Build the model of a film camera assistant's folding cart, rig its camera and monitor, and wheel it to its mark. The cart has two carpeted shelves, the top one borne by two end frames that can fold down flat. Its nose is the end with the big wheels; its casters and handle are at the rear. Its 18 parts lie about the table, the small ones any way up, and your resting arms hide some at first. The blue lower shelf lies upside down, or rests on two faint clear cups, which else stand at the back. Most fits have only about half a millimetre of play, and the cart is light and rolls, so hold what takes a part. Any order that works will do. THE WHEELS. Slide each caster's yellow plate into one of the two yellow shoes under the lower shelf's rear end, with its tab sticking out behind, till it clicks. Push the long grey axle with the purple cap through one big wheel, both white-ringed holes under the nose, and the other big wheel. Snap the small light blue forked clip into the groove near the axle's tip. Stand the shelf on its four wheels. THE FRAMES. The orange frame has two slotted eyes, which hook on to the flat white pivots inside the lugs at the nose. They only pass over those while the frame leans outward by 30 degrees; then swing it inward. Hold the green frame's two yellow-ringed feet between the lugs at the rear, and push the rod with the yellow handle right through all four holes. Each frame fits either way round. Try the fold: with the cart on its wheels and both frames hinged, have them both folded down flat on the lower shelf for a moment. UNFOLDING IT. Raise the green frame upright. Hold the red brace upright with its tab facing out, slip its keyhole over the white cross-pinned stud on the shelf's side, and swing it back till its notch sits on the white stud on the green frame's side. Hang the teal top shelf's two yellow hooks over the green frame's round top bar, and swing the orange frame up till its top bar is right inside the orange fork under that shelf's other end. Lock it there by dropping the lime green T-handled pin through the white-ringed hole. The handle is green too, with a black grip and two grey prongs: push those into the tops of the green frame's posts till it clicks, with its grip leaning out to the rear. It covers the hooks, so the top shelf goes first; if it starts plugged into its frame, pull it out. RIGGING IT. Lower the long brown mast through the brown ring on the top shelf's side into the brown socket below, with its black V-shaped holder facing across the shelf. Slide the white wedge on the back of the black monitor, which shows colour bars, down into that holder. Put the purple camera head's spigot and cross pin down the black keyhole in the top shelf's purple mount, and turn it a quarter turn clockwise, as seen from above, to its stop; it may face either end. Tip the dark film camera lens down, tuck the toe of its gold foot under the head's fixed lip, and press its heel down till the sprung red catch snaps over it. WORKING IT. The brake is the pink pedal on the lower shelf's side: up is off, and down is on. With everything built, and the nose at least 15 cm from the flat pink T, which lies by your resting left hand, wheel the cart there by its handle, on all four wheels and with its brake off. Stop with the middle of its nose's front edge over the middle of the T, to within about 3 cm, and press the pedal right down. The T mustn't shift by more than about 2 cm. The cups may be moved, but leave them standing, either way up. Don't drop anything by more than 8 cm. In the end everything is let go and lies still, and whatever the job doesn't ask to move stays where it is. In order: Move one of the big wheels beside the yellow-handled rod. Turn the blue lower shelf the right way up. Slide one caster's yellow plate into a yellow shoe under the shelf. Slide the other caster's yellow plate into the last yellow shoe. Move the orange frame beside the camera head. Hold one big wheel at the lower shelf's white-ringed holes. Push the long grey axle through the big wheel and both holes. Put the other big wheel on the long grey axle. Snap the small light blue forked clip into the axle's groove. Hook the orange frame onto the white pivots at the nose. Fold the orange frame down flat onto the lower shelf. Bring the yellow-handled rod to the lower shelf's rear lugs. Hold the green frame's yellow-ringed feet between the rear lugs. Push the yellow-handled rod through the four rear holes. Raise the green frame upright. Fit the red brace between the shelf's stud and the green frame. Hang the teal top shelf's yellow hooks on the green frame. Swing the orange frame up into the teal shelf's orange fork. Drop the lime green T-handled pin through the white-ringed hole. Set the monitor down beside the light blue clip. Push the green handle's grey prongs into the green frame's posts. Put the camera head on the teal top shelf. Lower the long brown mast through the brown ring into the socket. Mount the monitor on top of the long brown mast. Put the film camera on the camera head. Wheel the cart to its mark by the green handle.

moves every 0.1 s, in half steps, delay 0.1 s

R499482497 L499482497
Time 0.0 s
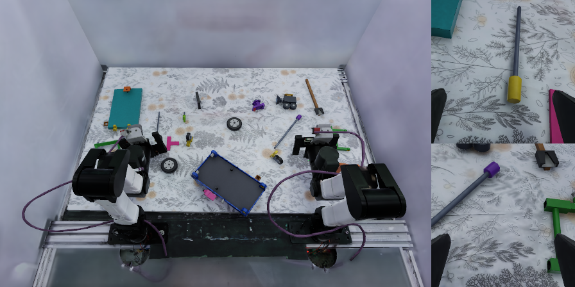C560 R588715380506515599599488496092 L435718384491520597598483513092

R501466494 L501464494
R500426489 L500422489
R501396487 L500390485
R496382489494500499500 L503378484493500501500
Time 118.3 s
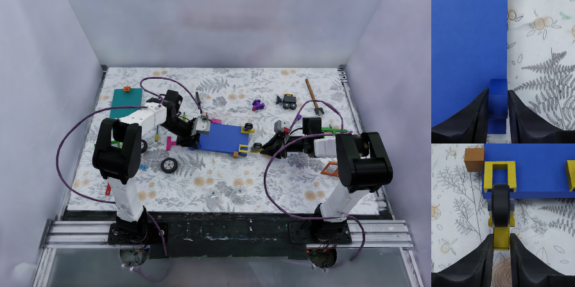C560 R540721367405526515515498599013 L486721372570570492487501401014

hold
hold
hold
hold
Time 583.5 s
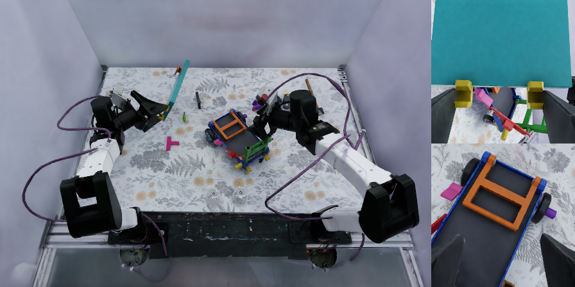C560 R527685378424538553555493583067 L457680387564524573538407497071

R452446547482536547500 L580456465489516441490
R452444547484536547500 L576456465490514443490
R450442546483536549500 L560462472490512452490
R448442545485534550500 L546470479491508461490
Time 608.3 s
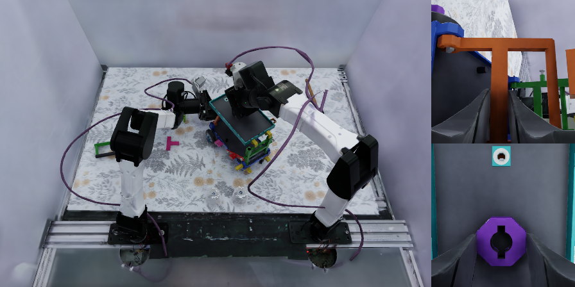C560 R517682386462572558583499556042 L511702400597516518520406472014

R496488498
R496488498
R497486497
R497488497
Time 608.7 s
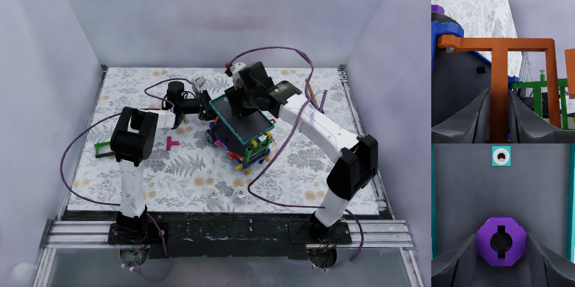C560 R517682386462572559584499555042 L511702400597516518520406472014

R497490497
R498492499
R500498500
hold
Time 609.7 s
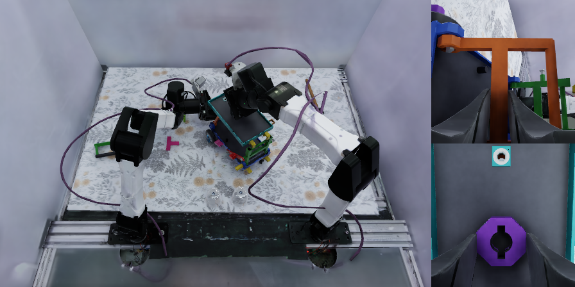C560 R516681385462571559584500555042 L511702400597516518520406472014

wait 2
R504502502
R507504503
R507502503
R507500503
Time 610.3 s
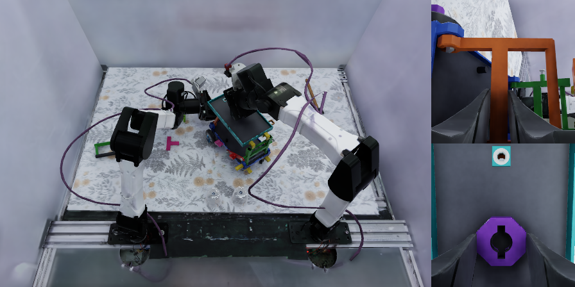C560 R516682385462571559584500554042 L511702400597516518520406472014

R505498504
R505496504
R505498504
R506498502
R502498501
R504498502
R506498502
R503500503
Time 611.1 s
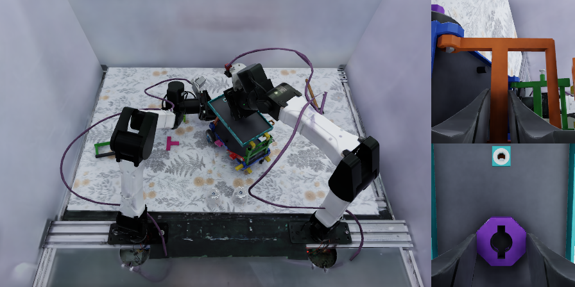C560 R516681385462571560584500554042 L511702400597516518520406473014

hold
hold
hold
R499500497
R497498497
R497498497
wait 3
R499504497
R499510497
R498516499
R498520499
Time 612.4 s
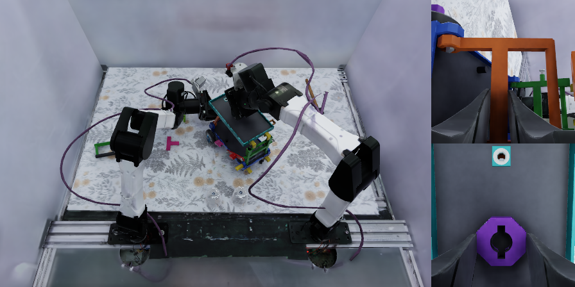C560 R517682385462571560584500554042 L511702400597516518520406473014

R498522499
R498524499
R496522498
R496520500
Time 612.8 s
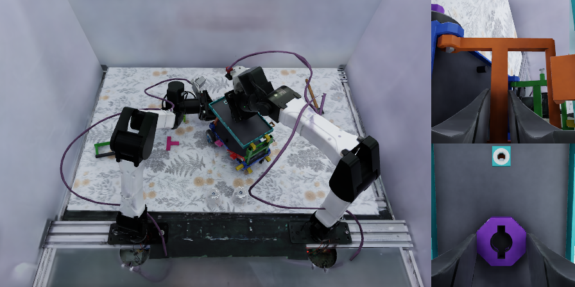C560 R517685385462571559584500554042 L511702400597516518520406473014

R496512500
R496508500
R496502500
R496502500
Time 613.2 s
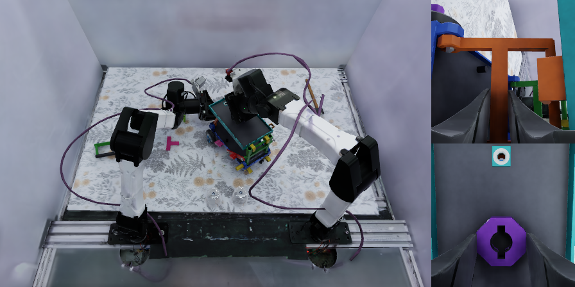C560 R516687385462571559584500554042 L511702400597516518520406473014

hold
R498502499
R498504499
hold
hold
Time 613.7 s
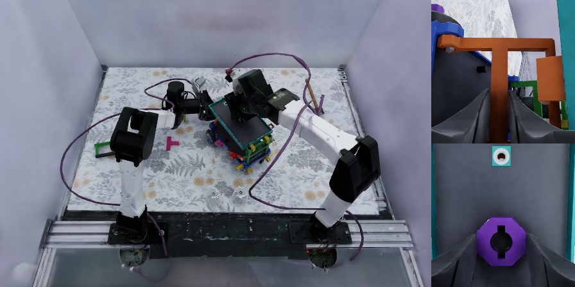C560 R516687385461571559584500555042 L511702400597516518520406473014

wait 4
R500502500
hold
hold
hold
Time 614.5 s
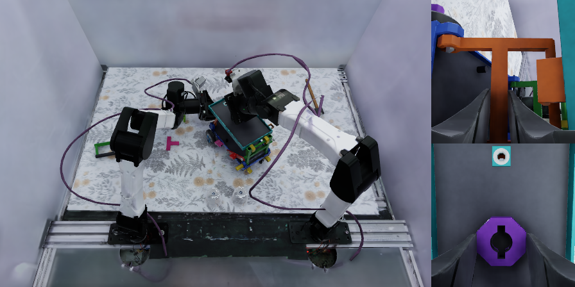C560 R516687385462570560584500554042 L511702400597516518520406473014

hold
L499500502494500498490
L498500504492500494490
L497498507486500492490
L494498508483500488490
L494500508480500485490
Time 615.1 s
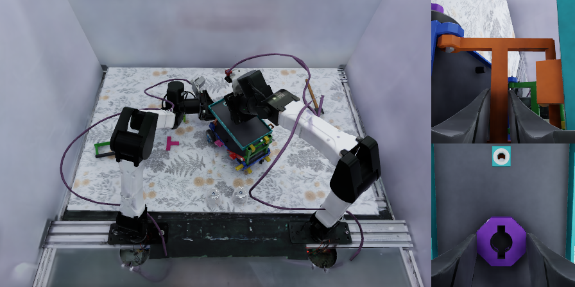C560 R516687385462570560584500555042 L510702400597515518519405477014

L493500510480502485490
L493500510479502484490
L494500508479502484490
L494500508479502484490
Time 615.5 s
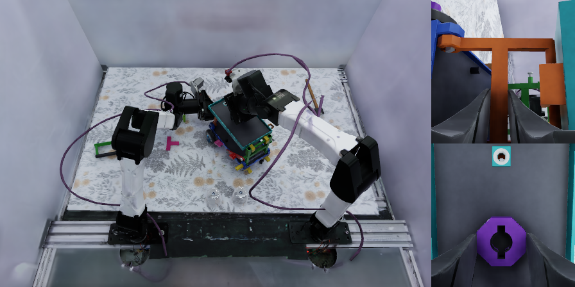C560 R516687385461570560584500555042 L509702401598511518514402485014

L494500508479502482490
L494500508479502482490
L494500508479502482490
L496500509479502484490
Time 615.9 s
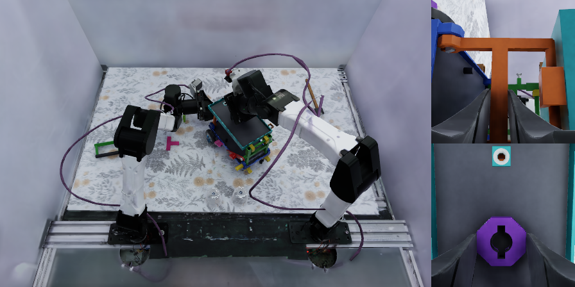C560 R516687385461570560584500555042 L508702402598506517507400494014

L496502509479502484490
L496502509480504485490
R501504498 L496500509480504485490
R503504499 L497500507485504489490
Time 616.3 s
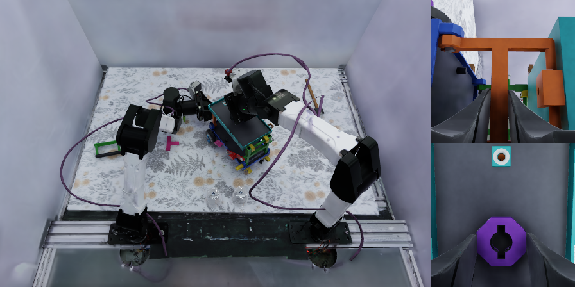C560 R516687385461570560584500555042 L508702403598502517501400503014

R503504499 L499500506492504492490
R503504499 L499500506495502496490
L499500506495502496490
R503504499 L499500506
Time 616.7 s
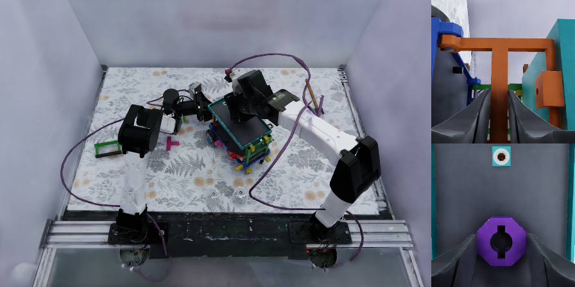C560 R516687385461570560584500555042 L508702403599500516499400505013

R503504499 L499500506
R503504499 L498502506
R503504499 L498500506
R503504499 L498502504
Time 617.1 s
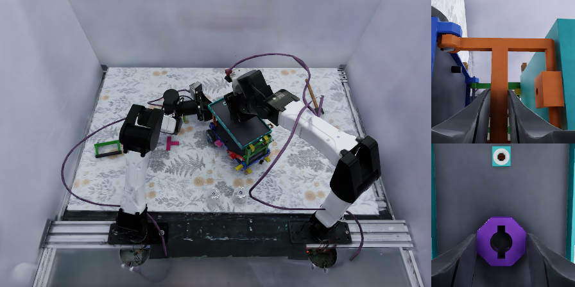C560 R516687385461570560584500554042 L508702403599499515498400506014

R503504499 L498502504
R501504498 L498502504
hold
hold
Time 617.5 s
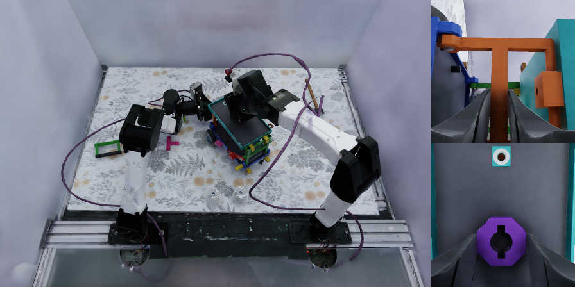C560 R516687385461570560584500554042 L508702403599499515498400506014

L499502502500498500514
L499502502500498500513
L499502502500498500512
hold
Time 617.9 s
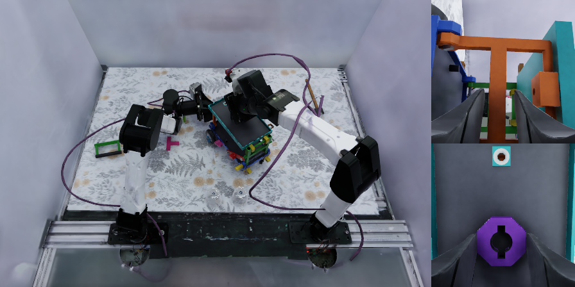C560 R516687385461570560584500554042 L507702404599499515497401510026

L503502499506500501500
L505502498506500501500
L503502497506500501500
L496502500506500501500
L488504503
L477504508
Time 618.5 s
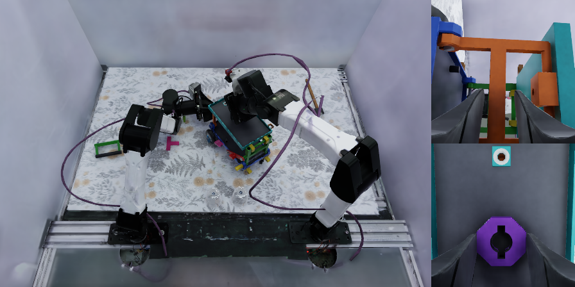C560 R516687385461570560584500554042 L507702404599499516497400509026

L472502510
L469500511
L476494505506504501500
L482494501506506501500
